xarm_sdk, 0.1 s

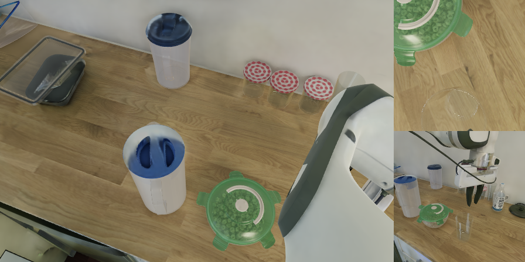R 445 -202 203, -8 3 -100, 90 -43 -8, 33. Camera 144 13 806, 51 19 -84, 35 -94 0
arm.set_servo_cartesian([444.6, -201.9, 203.4, -175.2, 0.1, 64.5])
arm.set_gripper_position(326)

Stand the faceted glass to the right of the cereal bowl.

arm.set_servo_cartesian([444.8, -201.9, 211.0, -174.9, 0.2, 64.5])
arm.set_gripper_position(329)
